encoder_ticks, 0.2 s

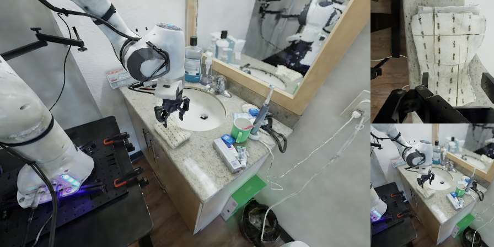R joints 21 -3 -25 -155 -5 152 86, 404 -25 75, -1 0 -100, 100 7 -1, 72. Camera 207 -445 518, 37 61 -70, 86 -51 1
2284,2014,1765,288,1990,3772,3023,72

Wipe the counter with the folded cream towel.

2259,1856,1781,307,1920,3609,3079,88
